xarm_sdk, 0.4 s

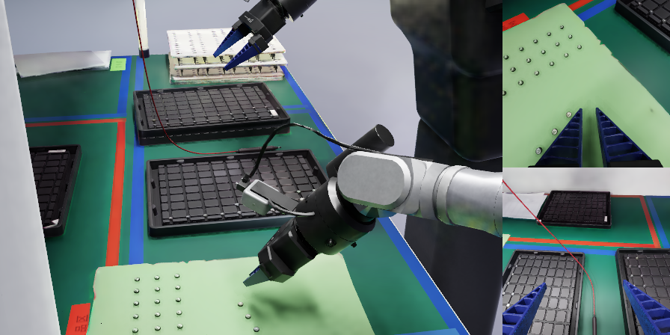R 328 -386 230, 81 11 -58, 12 -99 -2, 103. L 344 120 33, 58 -40 -71, -57 -82 0, 20. Camera 467 914 616, -14 -89 -44, -99 15 0
right.set_servo_cartesian([327.8, -385.5, 229.7, -178.0, -54.5, 5.2])
right.set_gripper_position(850)
left.set_servo_cartesian([344.3, 120.3, 33.2, -179.6, -44.8, -35.3])
left.set_gripper_position(165)

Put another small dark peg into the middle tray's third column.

right.set_servo_cartesian([327.6, -385.6, 229.7, -178.1, -54.5, 5.3])
left.set_servo_cartesian([354.4, 140.3, 24.3, -179.7, -45.0, -33.3])
left.set_gripper_position(171)
